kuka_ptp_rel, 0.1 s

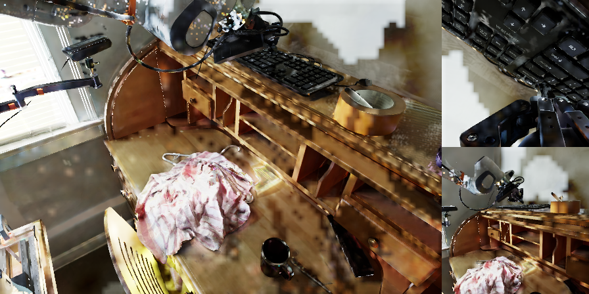R joints 29 19 -26 -95 11 165 -38, 823 69 470, 79 2 -61, -37 81 -46, 0. Camera 298 -472 730, 42 65 -63, 84 -55 0

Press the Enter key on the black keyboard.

PTP_REL {A1 -0.23, A2 -0.01, A3 0.19, A4 -0.12, A5 0.20, A6 0.12, A7 -0.27}
GRIP(0.1)
